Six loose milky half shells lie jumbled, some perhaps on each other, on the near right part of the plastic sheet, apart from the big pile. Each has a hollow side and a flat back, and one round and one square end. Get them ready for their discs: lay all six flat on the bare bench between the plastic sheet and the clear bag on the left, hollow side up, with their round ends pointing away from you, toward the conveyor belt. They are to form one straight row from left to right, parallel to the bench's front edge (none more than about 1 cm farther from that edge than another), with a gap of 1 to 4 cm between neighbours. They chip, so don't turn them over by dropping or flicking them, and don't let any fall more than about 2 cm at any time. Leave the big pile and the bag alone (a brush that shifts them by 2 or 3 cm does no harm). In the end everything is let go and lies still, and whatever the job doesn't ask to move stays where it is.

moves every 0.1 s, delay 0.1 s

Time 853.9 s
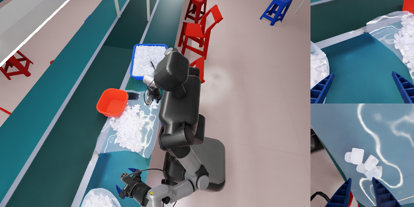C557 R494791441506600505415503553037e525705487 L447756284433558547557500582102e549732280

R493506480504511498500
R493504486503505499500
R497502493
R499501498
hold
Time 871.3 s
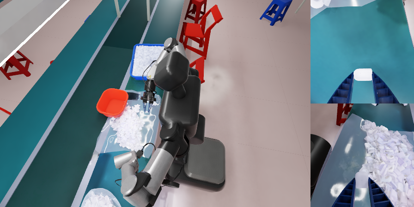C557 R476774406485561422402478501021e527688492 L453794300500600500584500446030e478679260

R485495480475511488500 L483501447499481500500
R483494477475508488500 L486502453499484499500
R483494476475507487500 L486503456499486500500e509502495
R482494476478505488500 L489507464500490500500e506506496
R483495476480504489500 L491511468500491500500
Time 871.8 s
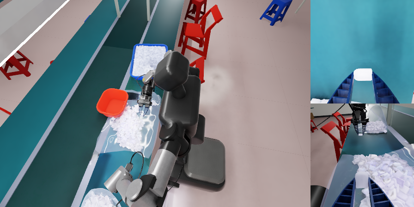C557 R468769393482524405402507521021e527710486 L445794276500600500596500473030e484676256

R484494479483502491500 L494515479500494500500
R486495481487501493500 L496518487499496500500
R488497486492501495500e494519483 L501517494
R492498489494500497500e497515487 L502513497
R496499495496501499500 L502508498
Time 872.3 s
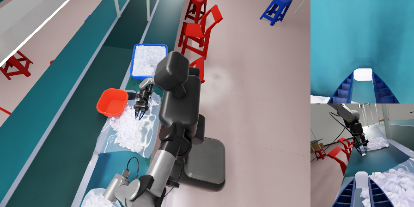C557 R461766384481502402405524519021e522723476 L442801268500600499598500480030e483680257

R499501498 L502504498
L502502498
L501501498
R501502500 L501501498
R501502500
hold
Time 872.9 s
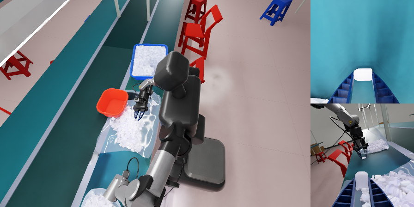C557 R460766383480500402405525519021e522724475 L442802268500600499598500480030e482681257

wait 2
L500502500
L500503500
L501502500
L500502500
L500503500
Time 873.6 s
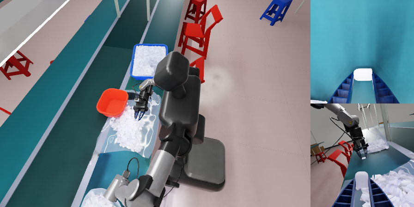C557 R460766383480500402405526519021e522725475 L443803268500600499598500481030e482682257

L500500500
hold
hold
L501498500
L501497500
L501498500
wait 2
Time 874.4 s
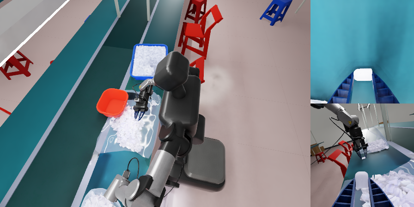C557 R460766383480500402405526519021e522725475 L443803268500600499598500481030e483682257

L500501501
L500502501
L500502501
L500502500
L499503499
L500500500
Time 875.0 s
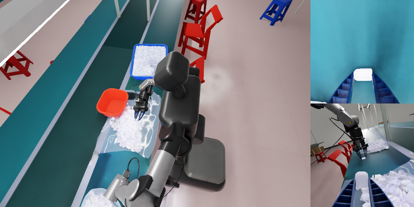C557 R460766383480500402405526519021e522725475 L443804268500600499598500481030e482682257

hold
hold
hold
L500499500500500500514
L500498500500500500514
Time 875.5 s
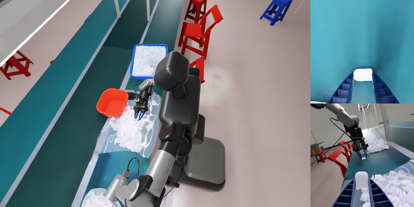C557 R460766383480500402405526519021e522725475 L443804268500600499598500481032e482682257

L500492500500500500508
L500486501
L499479507504503500500
L499474513507505499500
L500474522509507499500
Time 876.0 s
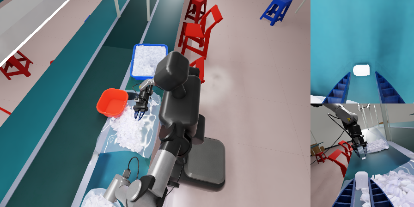C557 R460766383480500402405526519021e522725475 L444797270501600503597499478043e485678256

L501475532511509499500
L503478542515512499500
L503480548518514500500
L505483551521516501500
L506485553523517502500
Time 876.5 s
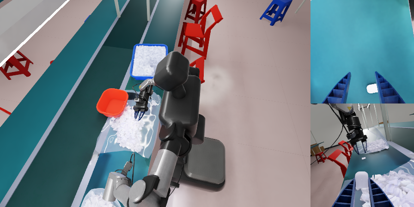C557 R460766383480500402405526519021e522725475 L446786290506596529590507457043e487674255

L506487552524516503500
L506486552525516504500
L506487551526515506500
L505487552527515508500e499532500
L507487551527513509500e501537500
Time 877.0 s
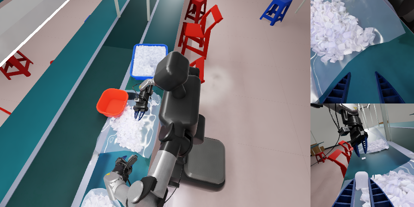C557 R460766383480500402405526519021e522725475 L449778318514574566570540441043e485682256

L506486551528511510500
L506485551527510510500
L506484553527509511500
L506485554527507512500
L507486555526505512500e505553519
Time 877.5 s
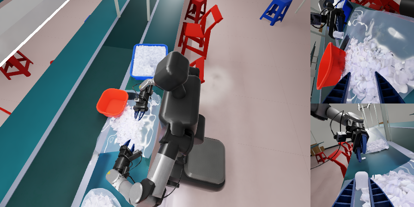C557 R460766383480500402405526519021e522725475 L453771346519537591545579459043e484702259

L507488552523503511500e508550522
L506489549520502510500
L505492541515501507500
L505494536512500505500
L503497526508500504500
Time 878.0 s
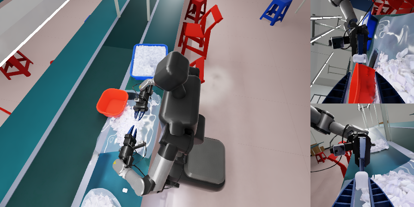C557 R460766383480500402405526519021e522725475 L457766371520506598528595489043e486723270

L502499519505500503500
L500499509e504509507
L499499503e504505503
L498499500
hold
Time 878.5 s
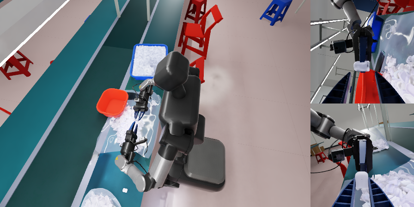C557 R460766383480500402405526519021e522725475 L458765378520501598525597494043e487729275

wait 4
L502499507499497500500
L504498514498495500500
L506497514499497500500
L504499511
L502500507
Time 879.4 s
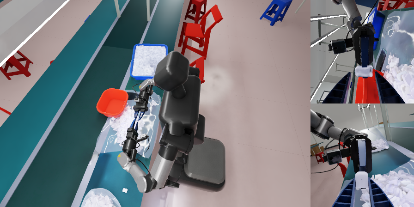C557 R460766383480500402405526519021e522725475 L459764382515502599524597494043e489730274

L502500503
hold
hold
hold
L501500501500500500482
L501500500500500500482
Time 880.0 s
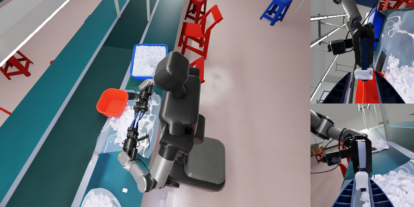C557 R460766383480500402405526519021e522725475 L459764383515502599525597494039e489730274

L501500500500500500490
L500499500501500500495
L500499500501500499495
L500499500500500499495
L500499500500500500505
